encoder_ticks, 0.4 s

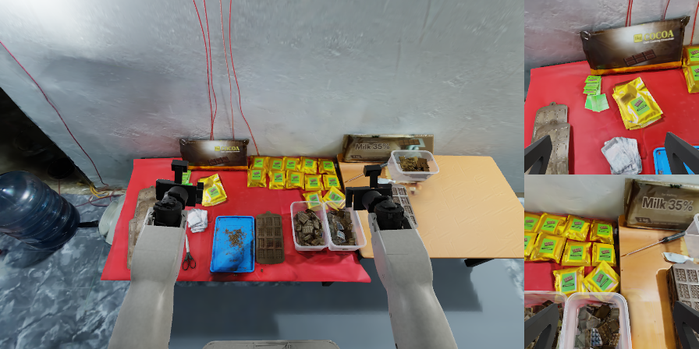R joints 6 -8 -1 98 0 -41 1, 591 -291 299, 78 -7 -62, 1 -99 13, 90. L joints -5 9 0 -97 0 39 0, 603 288 305, 80 8 -60, -2 -99 -16, 89. Torso joints -428. Base. Camera 160 58 1018, 56 -3 -83, -1 -100 2
2121,1958,2035,3167,2049,1587,2058,90,1988,2151,2044,940,2046,2493,2048,89,-428,0,0,2048

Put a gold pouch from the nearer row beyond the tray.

2121,1958,2035,3167,2048,1587,2058,89,1987,2151,2044,940,2046,2493,2048,89,-428,20,-1,2048
